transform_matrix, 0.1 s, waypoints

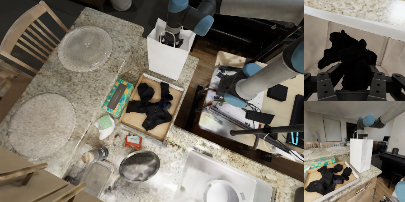R 494 43 121, 1 0 -100, -98 -19 -1, 35. Camera 374 564 827, 11 -24 -96, -91 -41 0
matrix: 0.185 -0.983 0.007 0.494 -0.983 -0.185 -0.002 0.043 0.003 -0.006 -1.000 0.121; gripper: 0.035

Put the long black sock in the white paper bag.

matrix: 0.186 -0.983 -0.001 0.494 -0.983 -0.186 -0.008 0.043 0.008 0.002 -1.000 0.095; gripper: 0.000
